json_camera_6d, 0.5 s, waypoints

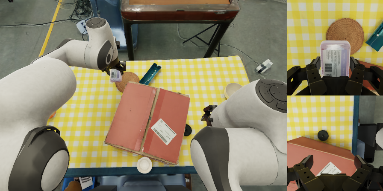R 222 132 547, 1 41 91, -2 91 -41, 85. L -152 -123 830, 4 40 92, 100 -2 -3, 58. Camera 876, -1 -40 -91
{"right": {"position": [0.222, 0.132, 0.547], "rotation": [1.000, 0.010, -0.016, -0.016, 0.913, -0.408], "gripper": 0.085}, "left": {"position": [-0.152, -0.123, 0.830], "rotation": [-0.005, -0.917, 0.398, 0.999, -0.019, -0.031], "gripper": 0.058}}

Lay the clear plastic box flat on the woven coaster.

{"right": {"position": [0.222, 0.132, 0.547], "rotation": [1.000, 0.010, -0.016, -0.016, 0.913, -0.408], "gripper": 0.085}, "left": {"position": [-0.110, -0.143, 0.855], "rotation": [0.042, -0.915, 0.401, 0.999, 0.036, -0.021], "gripper": 0.018}}
